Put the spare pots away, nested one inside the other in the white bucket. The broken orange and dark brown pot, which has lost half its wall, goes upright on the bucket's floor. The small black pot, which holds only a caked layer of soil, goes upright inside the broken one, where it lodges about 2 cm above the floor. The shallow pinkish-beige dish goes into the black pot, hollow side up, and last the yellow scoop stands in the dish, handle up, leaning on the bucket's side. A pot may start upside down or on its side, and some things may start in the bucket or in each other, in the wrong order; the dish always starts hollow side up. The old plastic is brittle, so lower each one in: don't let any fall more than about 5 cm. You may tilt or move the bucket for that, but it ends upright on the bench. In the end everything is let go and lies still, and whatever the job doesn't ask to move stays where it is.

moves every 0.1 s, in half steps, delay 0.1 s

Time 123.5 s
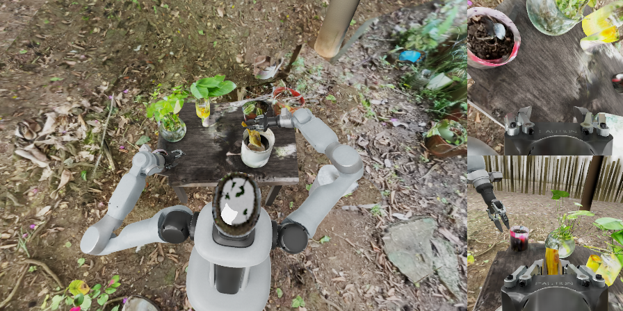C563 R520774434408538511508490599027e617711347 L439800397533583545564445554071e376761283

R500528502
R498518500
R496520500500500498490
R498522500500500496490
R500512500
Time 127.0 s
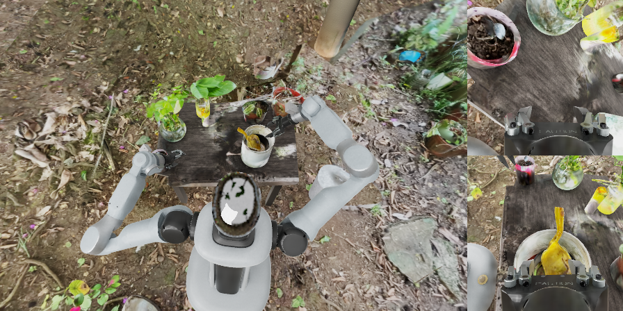C563 R552774424446584507507497600060e617689335 L439800397533583545564445554071e376761283

R529498486497502478500e492480493
R511496489497500488500
R512498493499500490500
R517504491497500488500
R515500491497500488500
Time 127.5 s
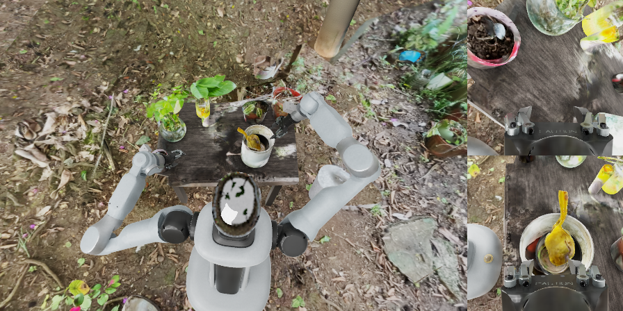C563 R557774421457590505508498600060e615684334 L439800397533583545564445554071e376761283

R514500493497500490500
R514500493497500490500
R514500493499502488500
R512498495499502490500
R506500498
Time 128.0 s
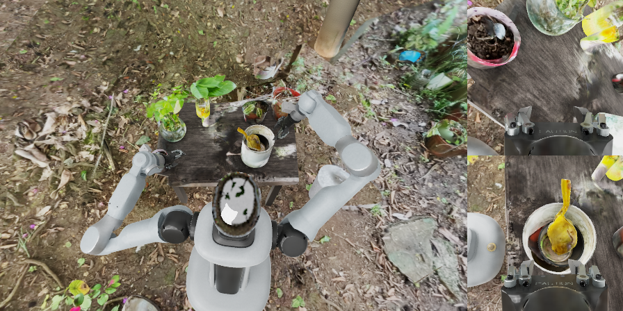C563 R560774420465593504509499600060e613682334 L439800397533583545564445554071e376761283

R504502498
hold
hold
hold
hold
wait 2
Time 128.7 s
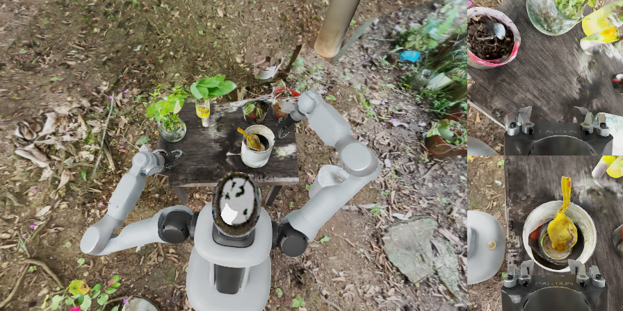C563 R561774420466594504509499600060e612681334 L439800397533583545564445554071e376761283

hold
hold
hold
hold
hold
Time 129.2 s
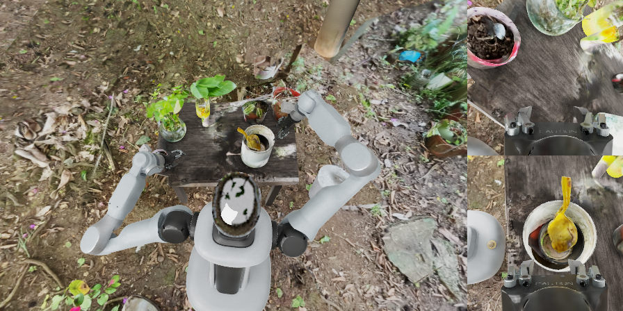C563 R561774420466594504509499600060e612681334 L439800397533583545564445554071e376761283

hold
hold
hold
hold
hold
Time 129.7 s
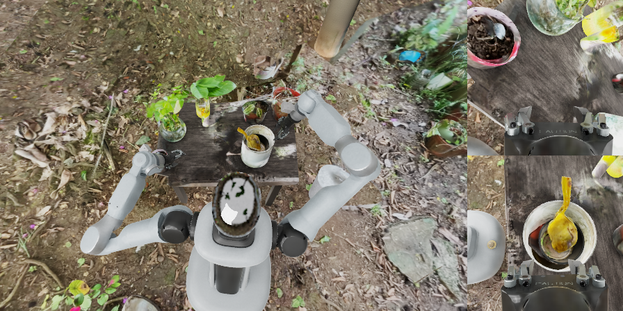C563 R561774420466594504509499600060e612681334 L439800397533583545564445554071e376761283

done
